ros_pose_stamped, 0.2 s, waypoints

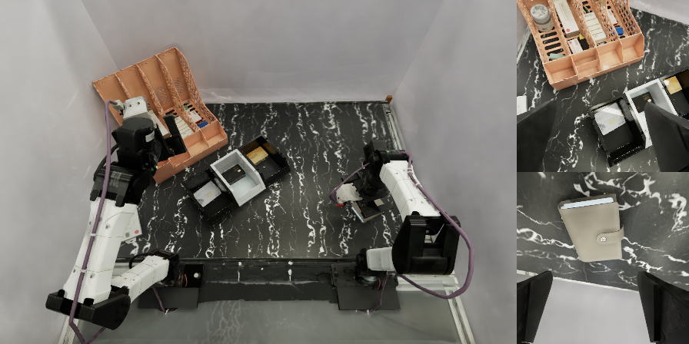R 227 -343 106, 1 1 -100, 94 34 2, 92. L 282 285 349, 89 17 -43, 24 -96 13, 92. Camera -182 10 962, 51 1 -86, 0 -100 -2
right_pose: {position: {x: 0.2270, y: -0.3427, z: 0.1063}, orientation: {x: 0.576, y: 0.817, z: 0.008, w: 0.002}}
right_gripper: {position: 0.0918}
left_pose: {position: {x: 0.2823, y: 0.2853, z: 0.3487}, orientation: {x: -0.836, y: -0.137, z: -0.532, w: 0.012}}
left_gripper: {position: 0.0918}

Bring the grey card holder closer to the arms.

right_pose: {position: {x: 0.2248, y: -0.3453, z: 0.0949}, orientation: {x: 0.565, y: 0.825, z: -0.003, w: -0.001}}
